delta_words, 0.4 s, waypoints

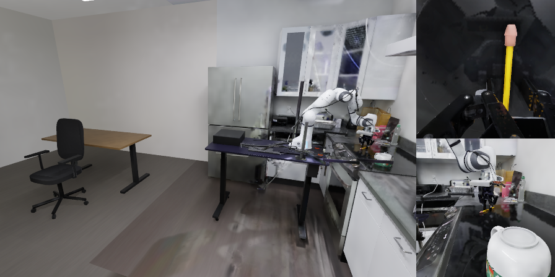R 1623 675 2041, -2 100 -1, -45 0 89, 40. Camera 687, 0 27 96, 100 0 0

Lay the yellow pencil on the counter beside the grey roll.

R up 2 tipaway 0 close 40
